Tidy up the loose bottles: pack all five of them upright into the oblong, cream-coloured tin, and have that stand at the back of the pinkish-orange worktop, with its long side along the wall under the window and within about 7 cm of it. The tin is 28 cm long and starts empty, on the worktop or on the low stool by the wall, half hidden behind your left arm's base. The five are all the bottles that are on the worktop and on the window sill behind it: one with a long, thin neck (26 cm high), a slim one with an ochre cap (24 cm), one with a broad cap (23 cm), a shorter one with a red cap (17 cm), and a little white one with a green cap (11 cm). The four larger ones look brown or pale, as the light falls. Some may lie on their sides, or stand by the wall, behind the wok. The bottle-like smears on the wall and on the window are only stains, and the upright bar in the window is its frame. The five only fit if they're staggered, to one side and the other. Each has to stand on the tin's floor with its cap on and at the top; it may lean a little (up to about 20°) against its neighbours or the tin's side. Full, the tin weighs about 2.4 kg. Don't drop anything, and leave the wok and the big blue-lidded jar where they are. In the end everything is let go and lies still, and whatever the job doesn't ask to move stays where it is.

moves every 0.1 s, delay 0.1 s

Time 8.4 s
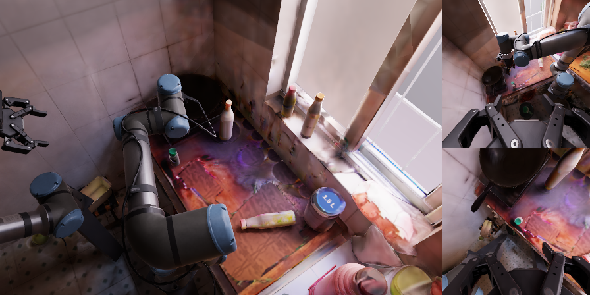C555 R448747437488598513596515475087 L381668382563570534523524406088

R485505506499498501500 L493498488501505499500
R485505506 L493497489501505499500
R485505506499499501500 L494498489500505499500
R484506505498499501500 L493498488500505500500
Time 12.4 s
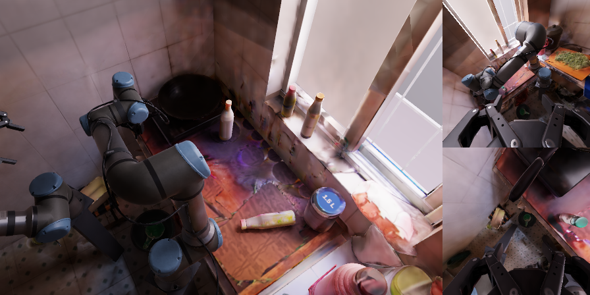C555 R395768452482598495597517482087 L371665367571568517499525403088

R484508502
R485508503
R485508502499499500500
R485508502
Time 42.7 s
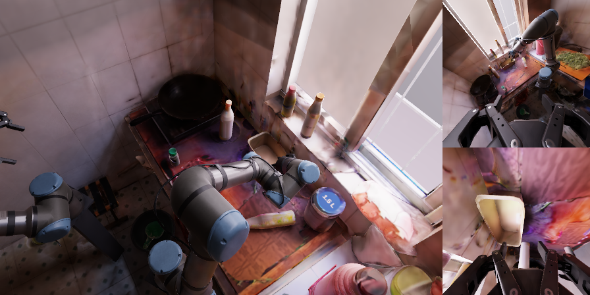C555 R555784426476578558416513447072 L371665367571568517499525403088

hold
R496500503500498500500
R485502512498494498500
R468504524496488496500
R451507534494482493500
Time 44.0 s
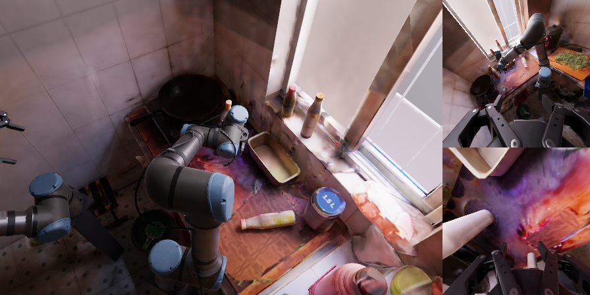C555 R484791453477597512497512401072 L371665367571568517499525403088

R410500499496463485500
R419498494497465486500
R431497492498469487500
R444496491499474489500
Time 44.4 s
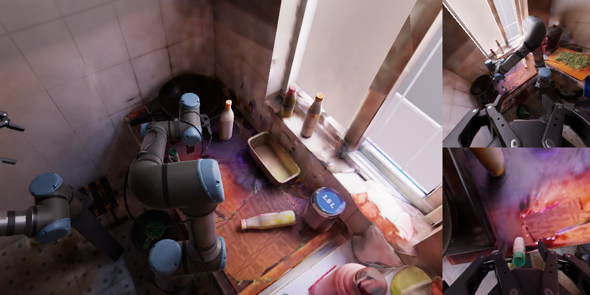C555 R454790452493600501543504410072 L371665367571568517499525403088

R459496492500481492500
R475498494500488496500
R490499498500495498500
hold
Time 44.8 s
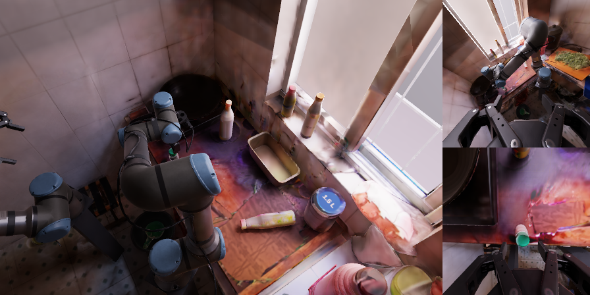C555 R442789450500600500558500419072 L371665367571568517499525403088

hold
hold
hold
R500506499
R500512498
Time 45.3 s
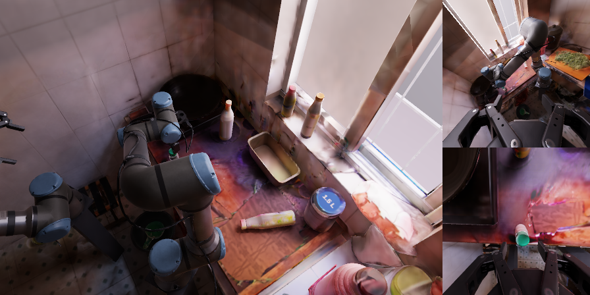C555 R443790450500600500558500419072 L371665367571568517499525403088

R500516497
R500514497
R500514498
R500515499
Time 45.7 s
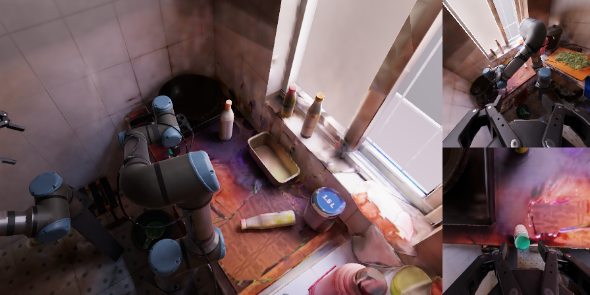C555 R443795449500600500558500419072 L371665367571568517499525403088

R500516500
R501516500
R501510500500500500460
R501504499500500500460
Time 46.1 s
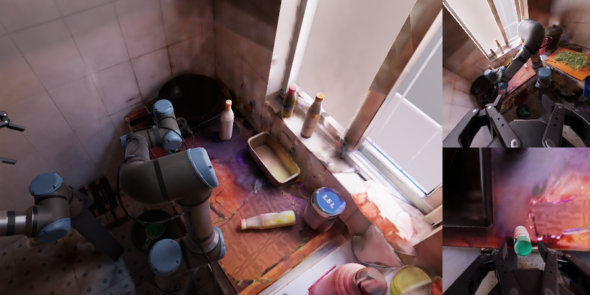C555 R443800449500600500558500419071 L371665367571568517499525403088

R500500499500500500460
R500500499500500500460
R500500500500500500460
R500500500500500500461
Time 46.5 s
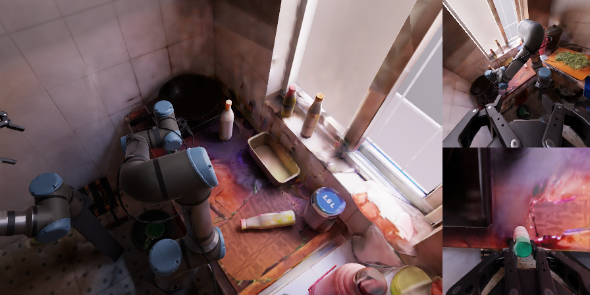C555 R443800449500600500558500419039 L371665367571568517499525403088

R500500500500500500461
R500500500500500500461
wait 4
R500496500
R500492500
R500474500
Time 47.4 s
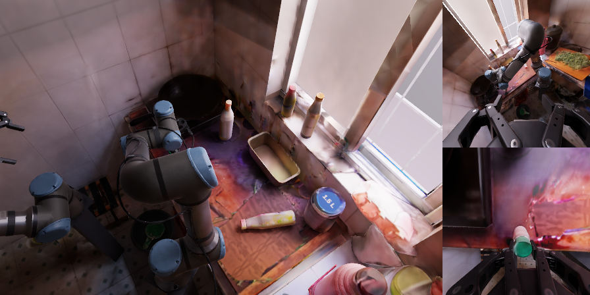C555 R443799449500600500558500419039 L371665367571568517499525403088

R500459501
R511446500501505500490
R522444498500510500490
R537445497500508500490
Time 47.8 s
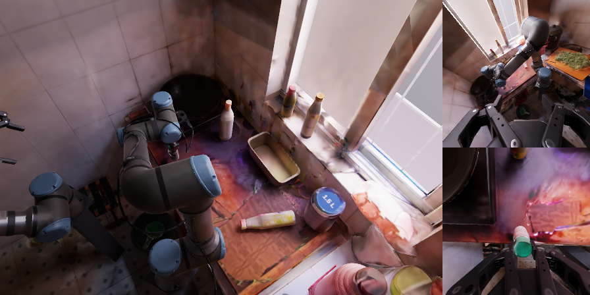C555 R446783449500600500554500416039 L371665367571568517499525403088

R542449496500503500490
R529470497
R512487499
hold
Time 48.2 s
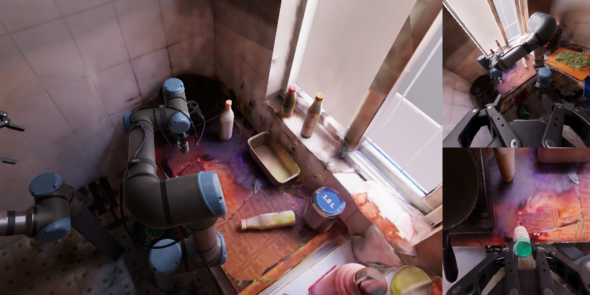C555 R457770447500600500552500414039 L371665367571568517499525403088

hold
R507500503
R528500509
R558500515
R589500517
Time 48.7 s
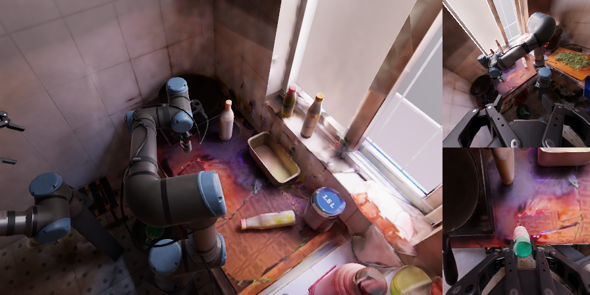C555 R466770450500600500552500414039 L371665367571568517499525403088

R613502513
R632503504
R642506491
R643507476
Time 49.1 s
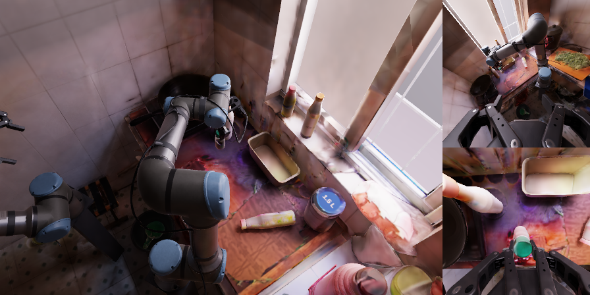C555 R512771452500600500552500414039 L371665367571568517499525403088

R635509464
R617508458
R591507460
R556505472
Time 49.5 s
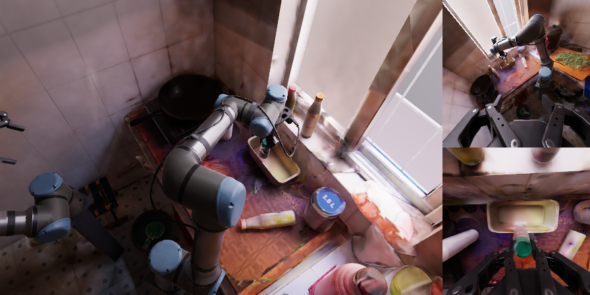C555 R556773438500600500552500414039 L371665367571568517499525403088

R525503487
R506501497
hold
hold
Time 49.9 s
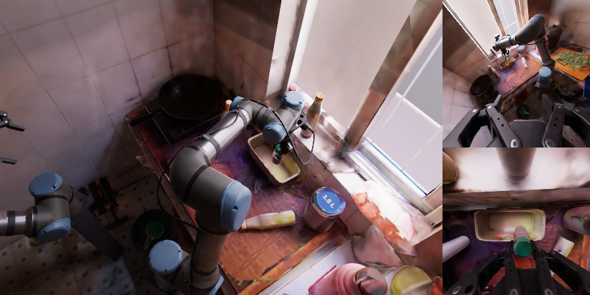C555 R562774435500600500552500414039 L371665367571568517499525403088

hold
R501506500
R502512501
R502517502
R502517502
R502515501500501501490
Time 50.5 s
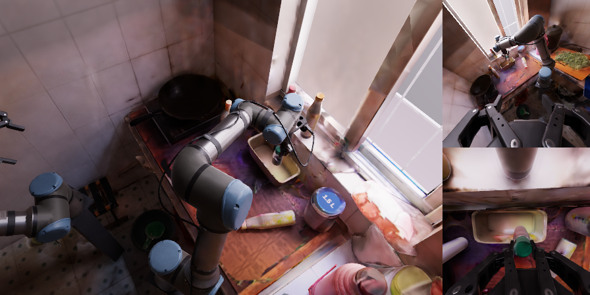C555 R563779436500600500552500414039 L371665367571568517499525403088

R501515499
R499515498
R498517498
R498517498
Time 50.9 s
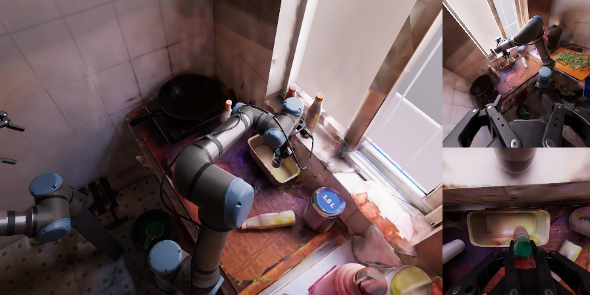C555 R563784436500600500551500414039 L371665367571568517499525403088

R498517498
R498516498
R497516498
R496516498
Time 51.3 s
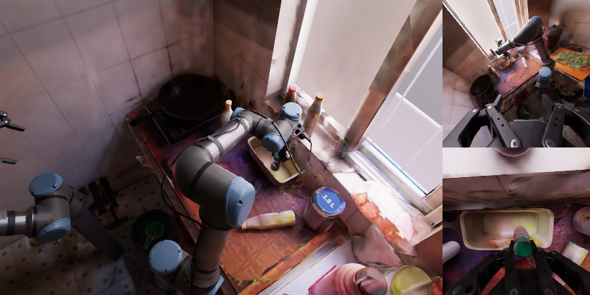C555 R562790435500600500551500414039 L371665367571568517499525403088

R496516498
R496516499
R496516499
R497513499
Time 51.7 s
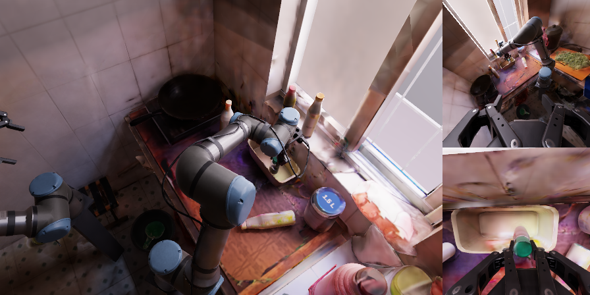C555 R561796434500600500551500414039 L371665367571568517499525403088

R498510500
R499507500
R499507500
R499504500500500500514
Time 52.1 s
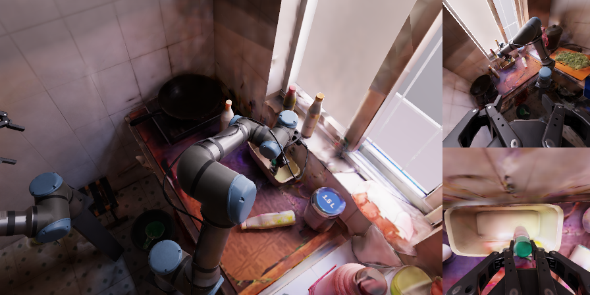C555 R561799434500600500551500414039 L371665367571568517499525403088

R499502501500500500513
R499501501500500500513
R499501500500500500508
hold
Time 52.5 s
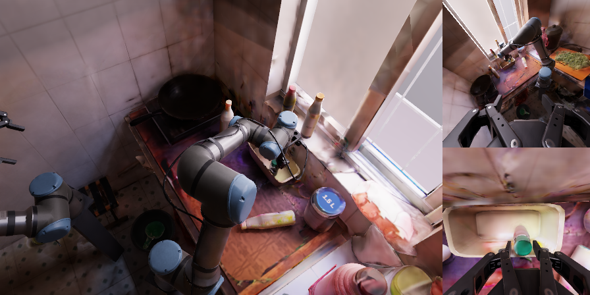C555 R561799434500600500551500414052 L371665367571568517499525403088

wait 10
R500493500
R500488500
R500469501500500500517
R500454501500500500517
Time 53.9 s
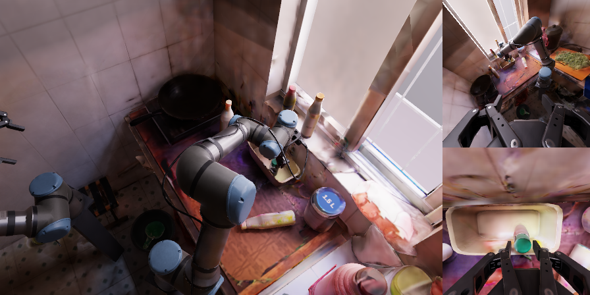C555 R560795434499600500551500414053 L371665367571568517499525403088

R503442512505499493516
R506443522509498486500
R505464519508498488500
R502486508503499495500
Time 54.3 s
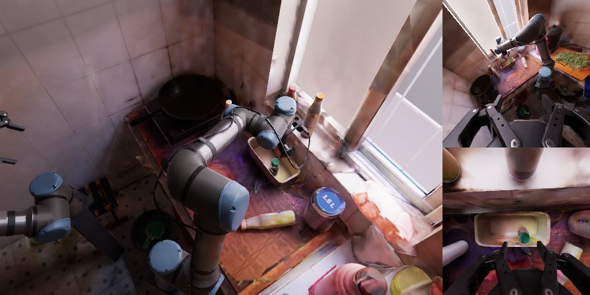C555 R562775440512599508553501415069 L371665367571568517499525403088

hold
hold
R506490514503499495500
R520459551510496483500
R530416594518494469500
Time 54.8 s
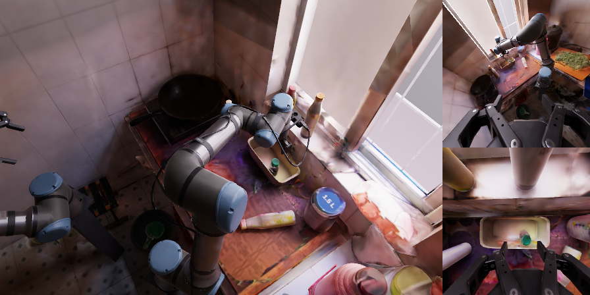C555 R565770446519597513554500416069 L371665367571568517499525403088

R527383615524494462500
R513420574516497476500
R504424558516498480500
R500444538512500486500
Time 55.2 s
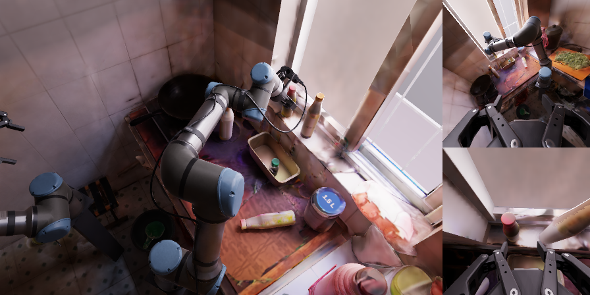C555 R572738476550579535558499419069 L371665367571568517499525403088

R499453532510499489500
R500490507
hold
hold
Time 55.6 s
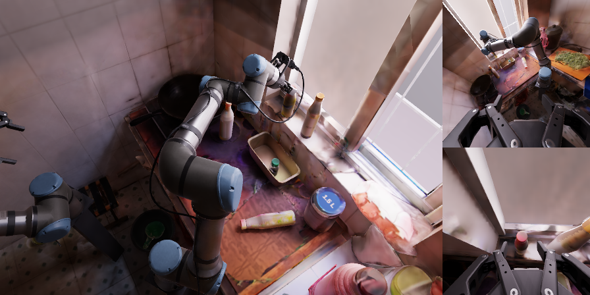C555 R571726484557571542559501419069 L371665367571568517499525403088

hold
R505504502499501500500
R509508504
R512510506
R509507505
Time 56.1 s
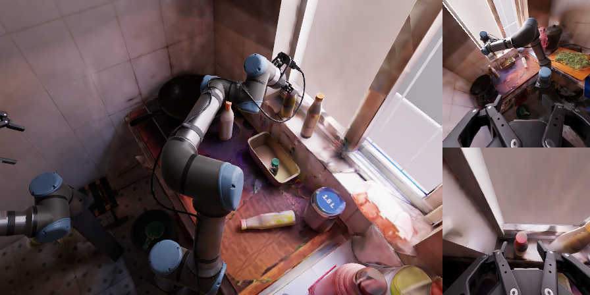C555 R574729485557571541558500419069 L371665367571568517499525403088

R508507506
R508509506
R510511507
R509511507
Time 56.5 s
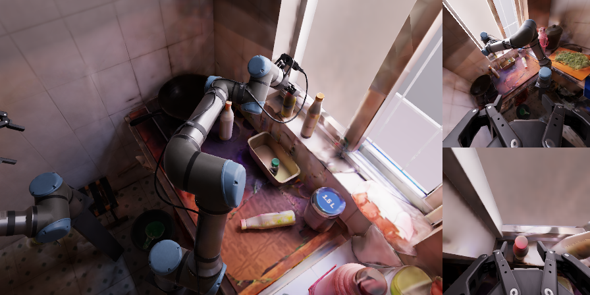C555 R577732488557571541558500419069 L371665367571568517499525403088

R509511507
R505507504500500499460
R502503502500500499460
R500500500500500500460
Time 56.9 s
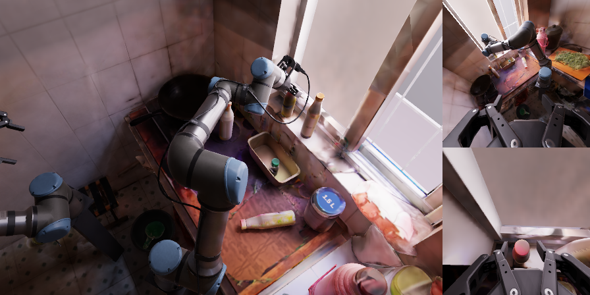C555 R580735489558571540558499418053 L371665367571568517499525403088

R499499501500500500460
R499499501500500500461
R500500500500500500467
R500500501500500500468
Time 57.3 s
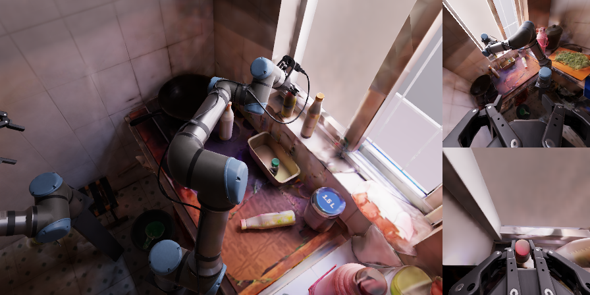C555 R579734489558571540558499418032 L371665367571568517499525403088

R500500500500500500468
hold
hold
hold
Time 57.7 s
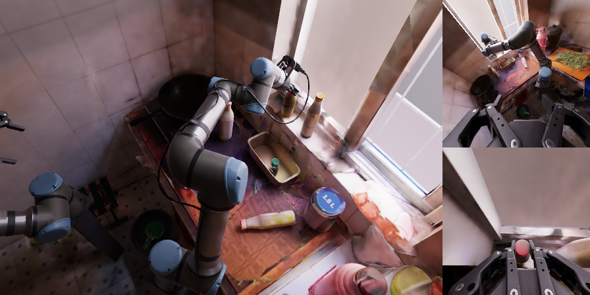C555 R579734489558571540558499418032 L371665367571568517499525403088

hold
R498496499
R497492498
R494474501
R493458504
R489444495501496500490
R487443482501491500490
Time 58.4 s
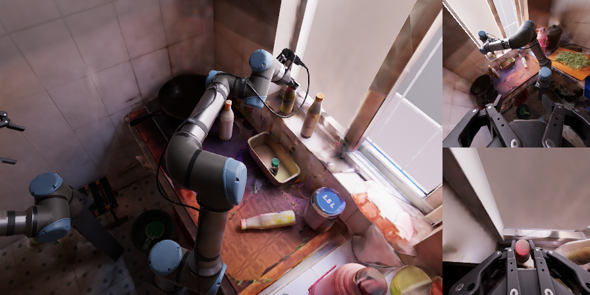C555 R577722490557571541559499419032 L371665367571568517499525403088

R482445468500492500490
R481449462500497500490
R487469474
R494487490
